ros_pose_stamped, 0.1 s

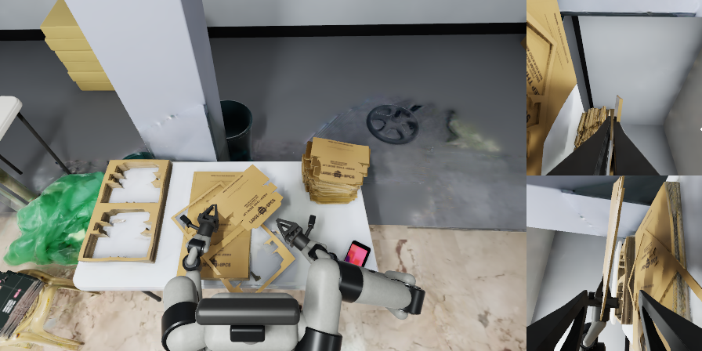R 388 -87 163, 70 72 -2, 9 -11 -99, 50. L 465 172 170, 97 -25 0, 0 -1 100, 3. Camera -81 -35 1260, 53 1 -85, -1 -100 -1
right_pose: {position: {x: 0.3885, y: -0.0869, z: 0.1631}, orientation: {x: -0.677, y: 0.222, z: -0.307, w: 0.631}}
right_gripper: {position: 0.0498}
left_pose: {position: {x: 0.4651, y: 0.1718, z: 0.1704}, orientation: {x: 0.561, y: 0.431, z: 0.437, w: 0.556}}
left_gripper: {position: 0.0029}

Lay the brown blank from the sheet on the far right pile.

right_pose: {position: {x: 0.3830, y: -0.0821, z: 0.1629}, orientation: {x: -0.640, y: 0.297, z: -0.300, w: 0.642}}
right_gripper: {position: 0.0501}
left_pose: {position: {x: 0.4650, y: 0.1720, z: 0.1705}, orientation: {x: 0.561, y: 0.431, z: 0.437, w: 0.556}}
left_gripper: {position: 0.0000}
